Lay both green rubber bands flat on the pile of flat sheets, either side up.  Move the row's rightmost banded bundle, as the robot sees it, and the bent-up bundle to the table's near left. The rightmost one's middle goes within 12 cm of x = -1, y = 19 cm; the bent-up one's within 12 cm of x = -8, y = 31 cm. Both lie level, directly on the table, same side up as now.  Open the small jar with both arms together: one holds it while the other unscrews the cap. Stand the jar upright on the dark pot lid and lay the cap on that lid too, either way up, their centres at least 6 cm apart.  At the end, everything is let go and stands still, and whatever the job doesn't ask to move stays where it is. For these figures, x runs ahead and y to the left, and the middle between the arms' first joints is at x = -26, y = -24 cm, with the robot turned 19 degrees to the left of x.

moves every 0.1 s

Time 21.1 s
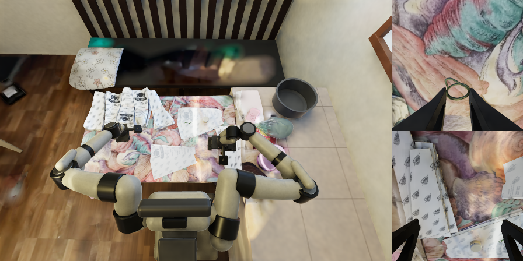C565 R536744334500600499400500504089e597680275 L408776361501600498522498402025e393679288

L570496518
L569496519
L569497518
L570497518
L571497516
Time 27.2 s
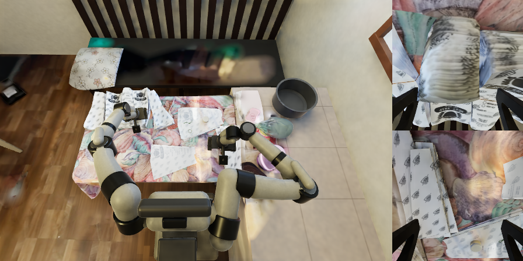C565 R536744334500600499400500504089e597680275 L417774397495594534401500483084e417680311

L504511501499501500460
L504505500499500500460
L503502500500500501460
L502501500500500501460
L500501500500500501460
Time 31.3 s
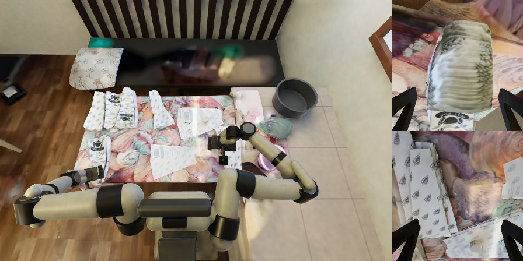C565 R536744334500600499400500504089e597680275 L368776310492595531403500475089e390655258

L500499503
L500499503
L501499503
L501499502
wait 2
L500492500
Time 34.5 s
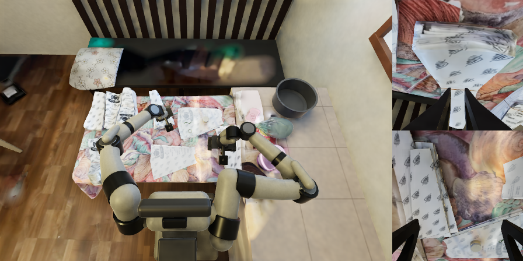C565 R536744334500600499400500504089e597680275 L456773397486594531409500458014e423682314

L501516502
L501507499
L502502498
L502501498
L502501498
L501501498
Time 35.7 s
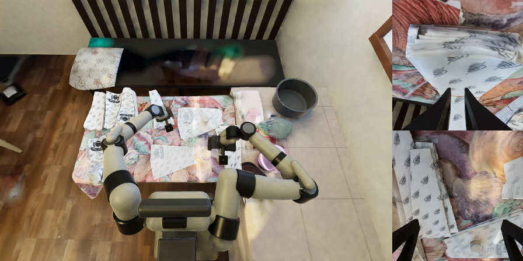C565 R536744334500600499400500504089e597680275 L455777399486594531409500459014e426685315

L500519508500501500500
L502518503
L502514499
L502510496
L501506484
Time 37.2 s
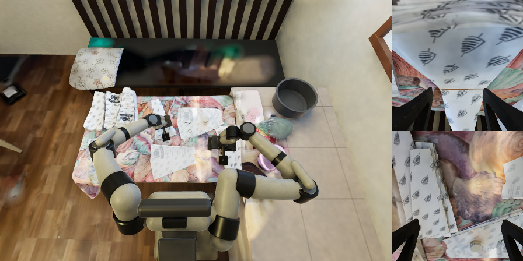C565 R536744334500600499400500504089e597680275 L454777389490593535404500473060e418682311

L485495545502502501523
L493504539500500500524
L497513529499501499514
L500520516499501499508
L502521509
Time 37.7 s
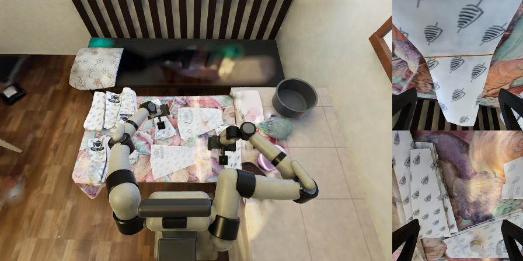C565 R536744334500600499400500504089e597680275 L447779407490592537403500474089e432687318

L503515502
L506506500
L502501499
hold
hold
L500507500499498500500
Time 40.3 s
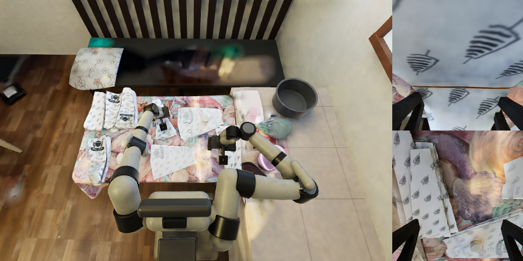C565 R536744334500600499400500504089e597680275 L449790409489593535404500472069e440699319

L500481500
L496472500501501500490
L487474501502499501490
L479470495503498502490
L470479475502500501490e437477478
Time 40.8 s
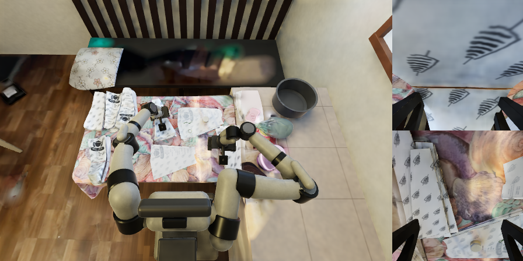C565 R536744334500600499400500504089e597680275 L449781403492594534403501475069e432687317

L464486458501502501490e428476469
L449493452502500502490
L447498449501500503490
L455497450501501501490
L465492454502502499490
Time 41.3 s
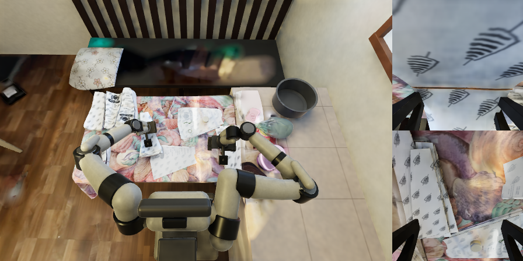C565 R536744334500600499400500504089e597680275 L431780376492594534402499479069e406676301

L464492457502502499490
L458494457502503500490
L452495460502503501490
L450495463502504501490
L464506476502503500490
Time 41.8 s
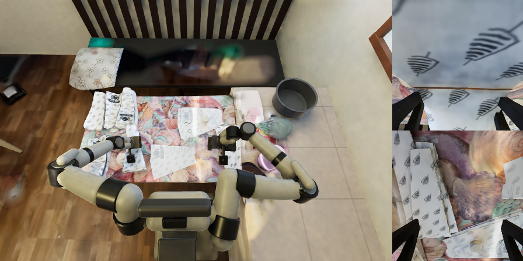C565 R536744334500600499400500504089e597680275 L412780354494594534401499486069e396667286

L476516486
L492521495
L499520498
L501515502
L503511503
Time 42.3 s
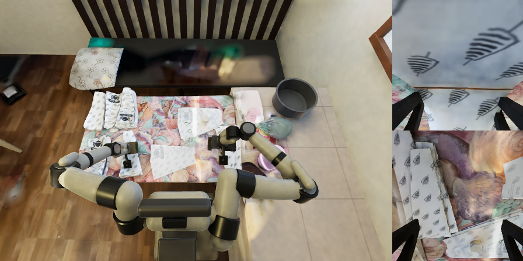C565 R536744334500600499400500504089e597680275 L408789351494594534401499486069e395671286

L502505504502501499521
L502500505502501499521
L501498505502501500519
L500498505
L500498504
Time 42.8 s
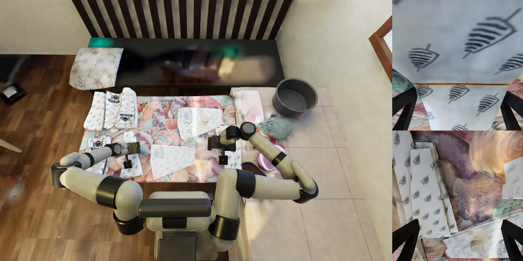C565 R536744334500600499400500504089e597680275 L408790351495594535401499487089e395672286

L501499504
L501499503
L501499502
hold
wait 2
R498503509500506500500 L498490500
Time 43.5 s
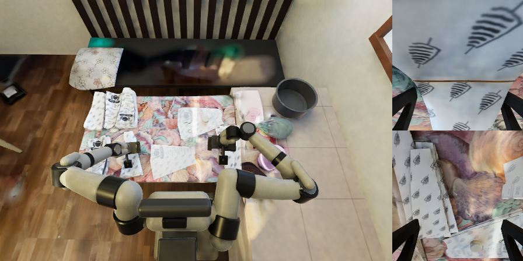C565 R536744334500600499400500505089e597681276 L408789352495593536401499487089e395671286

R496506519500512500500 L497479500
R493511533500522500494 L496468498
R491512542500527500494e487523521 L498464494
R488513548500530501492e483520526 L508460489496495498500
R488509552502530500500 L515457488493490497500
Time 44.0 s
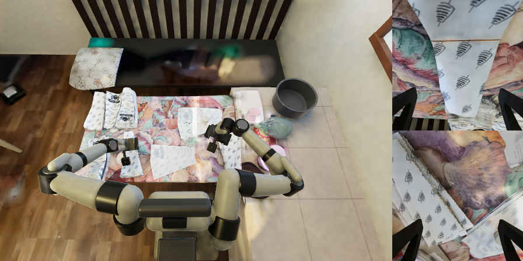C565 R533751352499600497411501547081e591693284 L411773351496594534401502484089e394662280

R487508554503531500493 L529463488489482493500
R485513548500530500495 L537471489485476490500
R485515547499531501492e471511533 L543477487483474488500
R485512549500531501495e469502535 L546479485483475488500
R486507554503530500493 L547478486483475488500
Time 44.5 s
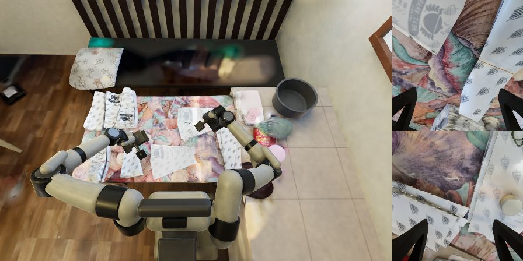C565 R528759376500600497450503587069e577702298 L430759345506599509419510442089e394656278

R486506555503530500500 L546477488483475489500
R482510549501530501493e454499536 L546479488483475489500
R483513546501530501495e450492536 L548482486483475488500
R486513537502521500495 L549487485483476487500
R486516527502512500500 L548490485483477486500
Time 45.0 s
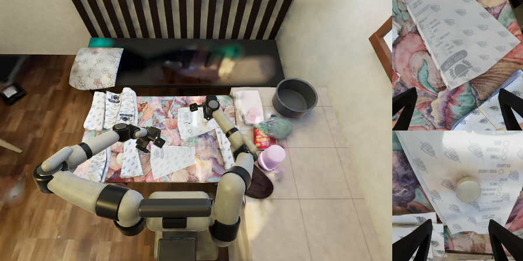C565 R523767397500600498495502600060e556703313 L453749341528595490456504410089e395657281

R491520514501506501500 L548495485485485479500
R496520506e487497506 L548500484489492471500
R498510503e495494504 L547506485491494468493
R500504500 L544510485490493468493
R500497503 L545512486490493468492
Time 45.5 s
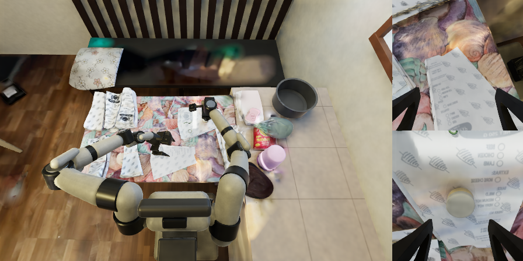C565 R523774399499600498500502600060e550703315 L474749336568572484471505404081e394666284

R499496503 L548511485490494467500
R499498502 L548512486490494467494
R498498502e500491503 L548512486490494467500
R499499502e499490503 L547511486490494468494
R503498502 L546510486491494469500e519572498
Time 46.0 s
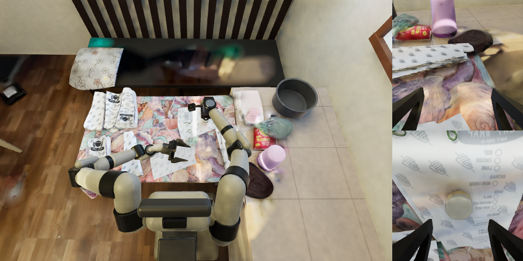C565 R521773399499600499499501600060e550701316 L499755331598518487486503401072e398695290

L536506489493496476500e518559494
L526505490494497482500
L513501493497499490500
L504499498499500496500
L501496499
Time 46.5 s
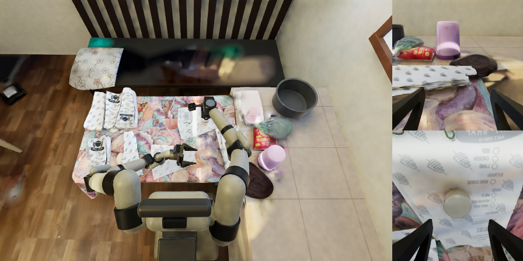C565 R522773400499600499499501600060e550701316 L507757329600497491491499400071e403711288

L500496499
L500496499
L500496499
L500497500
hold
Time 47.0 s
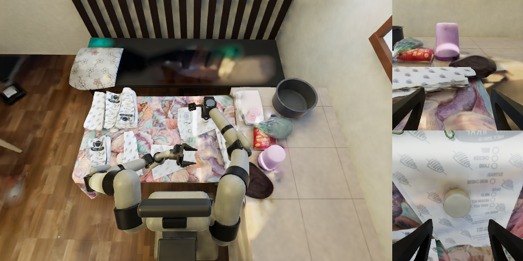C565 R522773400499600499499501600060e550700316 L507757329599497490490499400071e403711288

hold
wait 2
R500507499
R500514499
R500520497
R497522497
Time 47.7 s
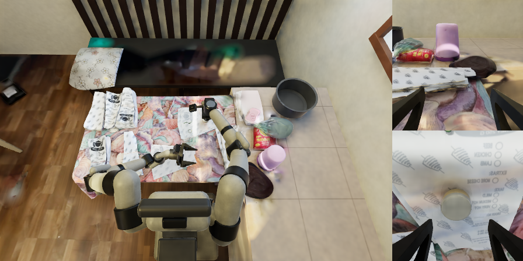C565 R523776400500600500499500600060e549701316 L507757329599496490490499400071e403711288

R498522496
R499520497
R498512498500499500495
R497505499500499500495
R497502499500499500490
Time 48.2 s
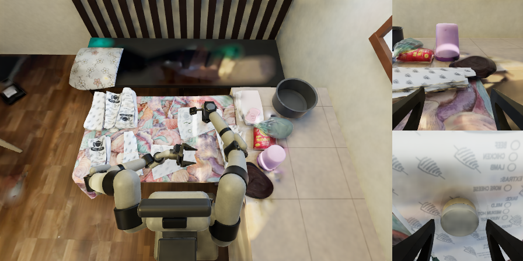C565 R524783399500600500499500600055e547703316 L507757329599496490490499400071e403711288

R497501500500500501490
R497501500500500501490
R497501500500500500490
R498501499500500500490
R499501499500500500490
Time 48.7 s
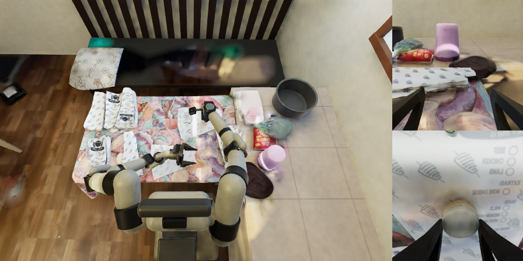C565 R522783399500600500498500600038e547704316 L507757329599496490490499400071e403711288

R501502499500500500490
R500502499500500500495
R500501499500500500495
R500501499500500500495
R500501499499500500505
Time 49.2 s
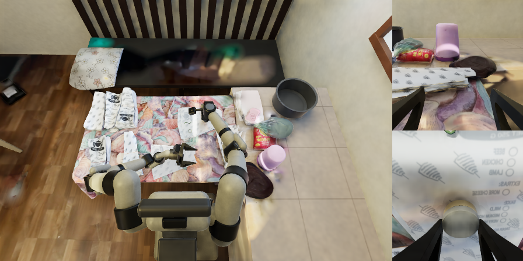C565 R522783399499600500498500600038e548704316 L507757329599496490490499400071e403711288

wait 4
R501490500
R501478500
R504460492
R509447486
R520452470
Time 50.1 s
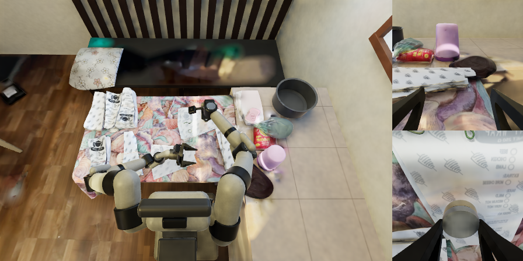C565 R522770393498600499498501600038e558700312 L507757329599496490490499400071e403711288

R528465456
R532478444
R532484441e550468463
R531484441e544463461
R530480444
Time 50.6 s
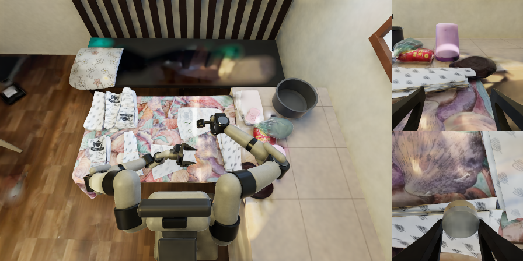C565 R533762367498600496497504600038e581689297 L507757329599496490490499400071e403711288

R531473451503501499500 L510499498500500497500
R530477447 L520499497500500494500
R530480445 L538498495499500489500
R529481443 L549500492498500487500
R527482446 L555497491498500485494
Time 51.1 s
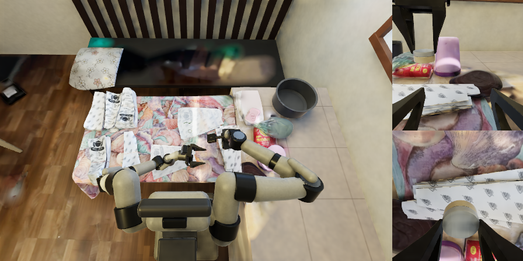C565 R547749339498600500498500600038e594666273 L522755328598481491491500400070e413722289

R525483450 L554494491498500484494
R520486464 L544494493498500489500
R515485479 L537494493499501494500
R506488495503500499500 L530495495
R502493500 L529495497
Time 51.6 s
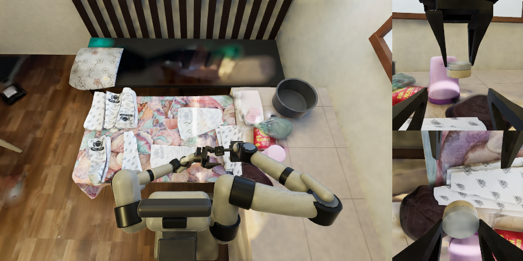C565 R554746323499600497499503600038e592651258 L541751326594467490490501401065e429733289

R500495504 L526496497
R499496503 L523498496
R499496503 L513501497
R499496503 L505504498
R499497503 L501505499
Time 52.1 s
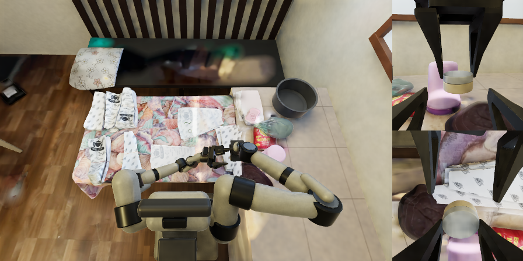C565 R554745324499600498499502600038e592650258 L548748325594467490490502401065e433734290

R499499501 L500506499
L500506499
L501505499
L501505498
L500503499
L500502499
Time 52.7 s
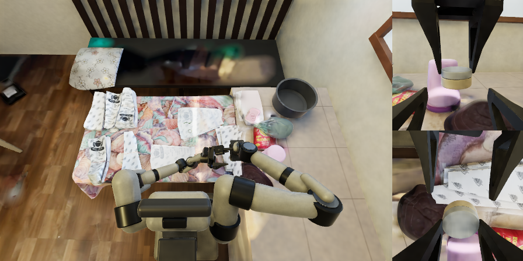C565 R554745324499600499499501600038e592650258 L548749325594468490490501401065e433734290

hold
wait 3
L505499500
L510498500
L514497499500500500494
L517494499500500500494
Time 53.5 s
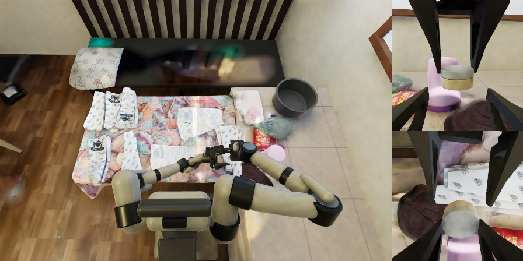C565 R554745324499600499499501600038e592650258 L550750325595469491490500400063e435734290

L515496499500500500493
L514497500
L509497500500500499485
L504497500500500499485
L501498501500500499485
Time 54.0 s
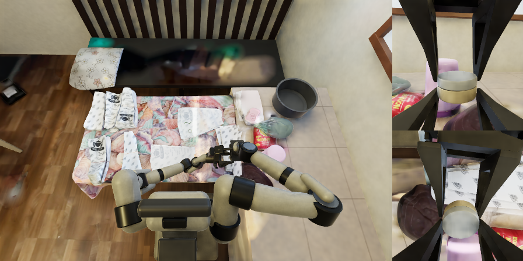C565 R554745324499600499499501600038e592650258 L555749324595469491490500400040e438735290

L500498501500500499485
L500498500500500499485
L500498500500500500485
L500499500500500500492
L500499500500500500492
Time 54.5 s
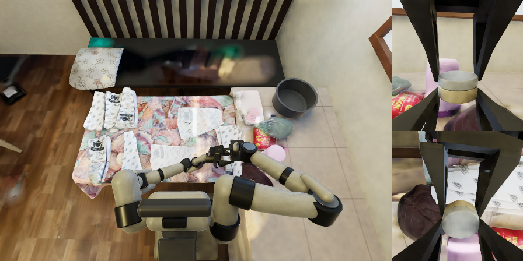C565 R554745324499600499499501600038e592650258 L555749325595469491490500400038e438735290

L501499500500500500492
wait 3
R500500500500490500500
R500500501500481500500
R500500499499467500500
R500500499499458500500
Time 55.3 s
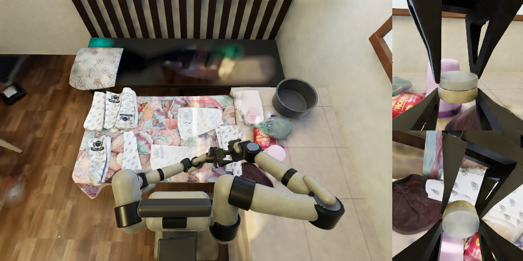C565 R554745325499600499465500594038e591649257 L555749325595469492491500400038e438735290

R500500499500453500500
R500501499500453500500
R499501500499453500500
R498501501499452500500
R497502501500452500500
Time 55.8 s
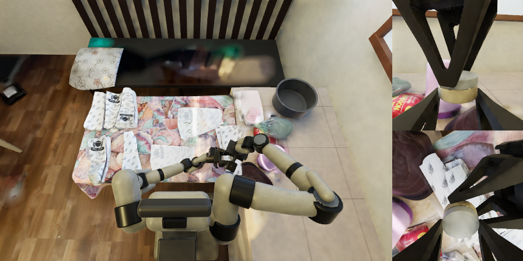C565 R554744324500600499409501543038e592650259 L555749325595469491491500400038e438735290

R497502501500452501500
R497502501500453501500
R497502501499453501500
R497500500499459500500e499511517
R497498500500465500500e499508511
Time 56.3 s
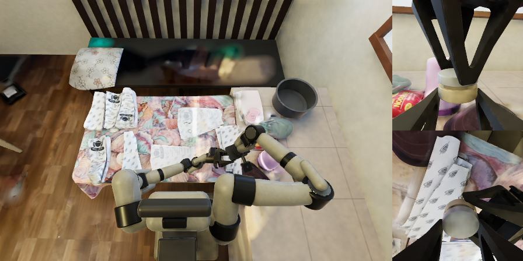C565 R553745324501600499410500456038e594658269 L555750324595470491491499400038e438735290

R497493501501475500500 L499498501
R498494502501484501500 L499497502
R501503494497493500500 L500497501
R502503496 L500498501
R501502498
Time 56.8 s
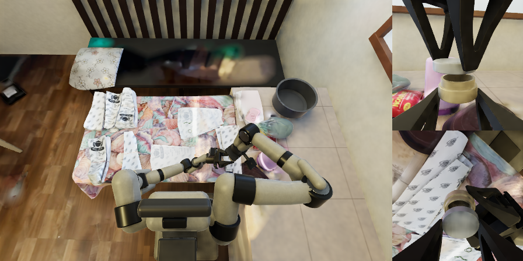C565 R552742325500600500421500439038e594659270 L555750324595470491490499400038e438735290

R502502500
R502502500
R502502500
R502501500
hold
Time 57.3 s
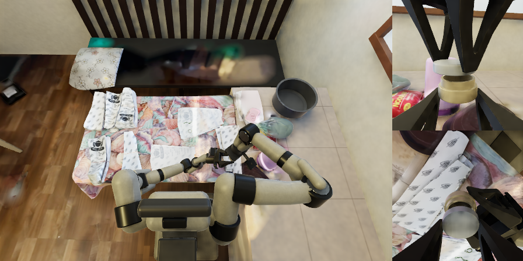C565 R553742325500600500421500439038e594659270 L555750324595470491490499400038e438735290

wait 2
R503491498
R506481496500502500500
R521486483500512501500
R535495473501520501500
R547511462499524499500
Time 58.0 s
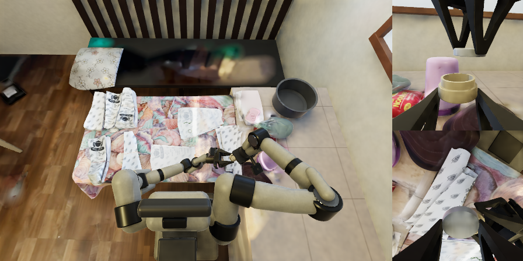C565 R560739320500600501413500451038e593650261 L555750324595470491490499400038e438735290

R548519460499523500500
R546528462499521500500
R545534462499520500500
R544537464499519500500e496500490
R540537464499519501500e500505495
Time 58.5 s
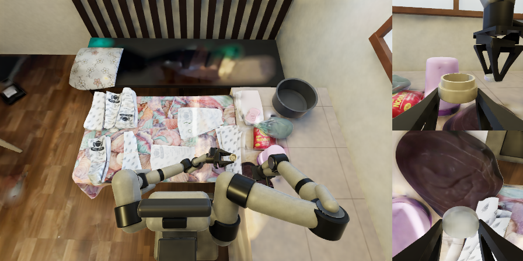C565 R583754301501600499401500486038e588642250 L555750324595470491490499400038e438735290

R538535471501518501500
R535535478502518501500
R523543475499512502500
R509545483498504502500
R496536497
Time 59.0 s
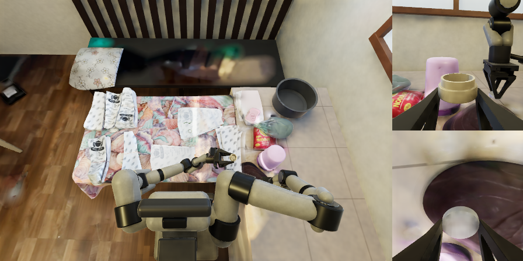C565 R599775290501600500401501510038e591649255 L555750324595470491490499400038e438735290

R494527499
R497519499
R499515499
R499508499501500500518
R498503500501500500518
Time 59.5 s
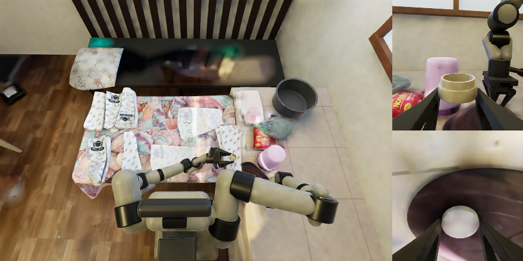C565 R598782291500600500400500510048e593655258 L555750324595470491490499400038e438735290

R499501499500500500513
R499501498
hold
hold
R499500498
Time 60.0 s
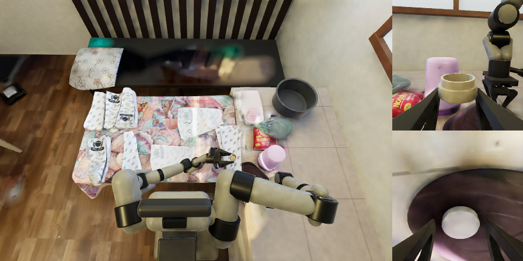C565 R598782291500600500400500510054e593655258 L555750324595470491490499400038e438735290

hold
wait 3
R500488500
R500476500
R495457506
R489444515
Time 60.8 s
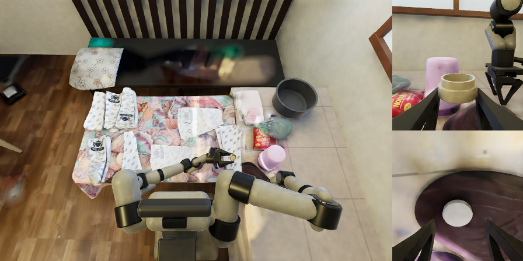C565 R596772289500600497400500509054e591649254 L555750324595470491490499400038e438735290

R475444526
R468450535
R461455537
R459456537
R459456537502499500505
